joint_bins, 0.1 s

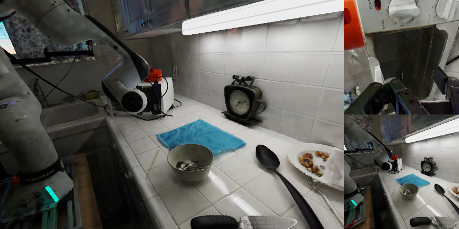R joints 0 -8 -10 -154 91 112 131, 457 138 138, 39 88 -28, -21 -21 -96, 49. Camera 168 -686 395, 46 80 -38, 85 -53 -8

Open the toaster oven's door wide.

130 125 132 130 122 126 139 145
